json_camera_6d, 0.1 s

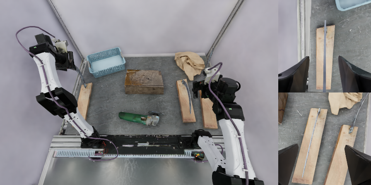R 349 -30 703, -4 -53 85, 96 -25 -11, 86. L -432 -152 788, -1 -4 100, 100 -7 1, 52. Camera 855, -3 -49 -87
{"right": {"position": [0.349, -0.030, 0.703], "rotation": [-0.271, -0.809, -0.522, 0.962, -0.252, -0.108], "gripper": 0.086}, "left": {"position": [-0.432, -0.152, 0.788], "rotation": [-0.069, -0.997, -0.045, 0.998, -0.069, 0.011], "gripper": 0.052}}

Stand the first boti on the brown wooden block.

{"right": {"position": [0.349, -0.030, 0.703], "rotation": [-0.271, -0.808, -0.523, 0.962, -0.252, -0.108], "gripper": 0.086}, "left": {"position": [-0.431, -0.148, 0.770], "rotation": [-0.070, -0.996, -0.047, 0.997, -0.071, 0.013], "gripper": 0.052}}
